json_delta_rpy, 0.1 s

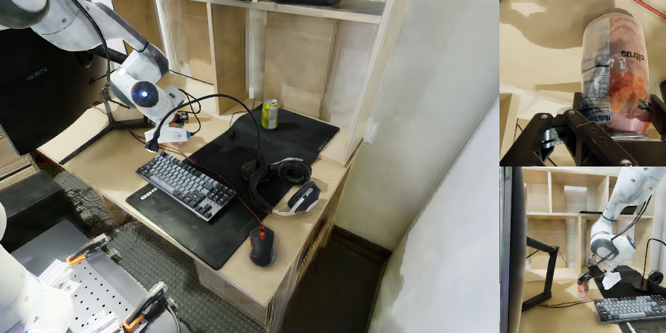R 650 291 89, 55 46 -70, -64 76 -1, 67. Camera 94 -466 628, 62 44 -65, 58 -82 0

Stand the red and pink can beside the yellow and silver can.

{}
